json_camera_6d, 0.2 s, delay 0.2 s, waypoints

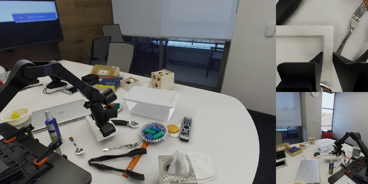R -159 207 844, 19 84 51, 52 36 -78, 16. Camera 620, -4 -90 -44
{"arm": {"position": [-0.159, 0.207, 0.844], "rotation": [0.834, -0.416, 0.362, 0.516, 0.359, -0.778], "gripper": 0.016}}

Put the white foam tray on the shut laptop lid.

{"arm": {"position": [-0.358, 0.129, 1.005], "rotation": [0.202, -0.596, 0.777, 0.976, 0.053, -0.213], "gripper": 0.001}}
